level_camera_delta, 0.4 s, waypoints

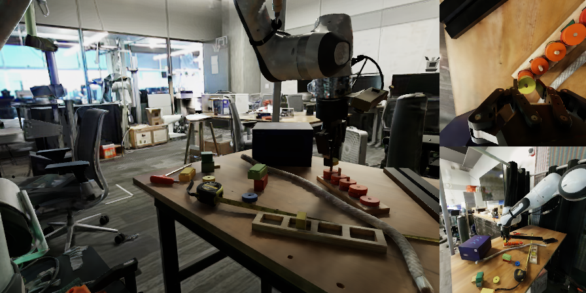R 290 193 684, 11 99 11, -68 16 -72, 36. Camera 257, -1 21 98, 100 3 0

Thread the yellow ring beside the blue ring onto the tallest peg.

R499496498500500500464
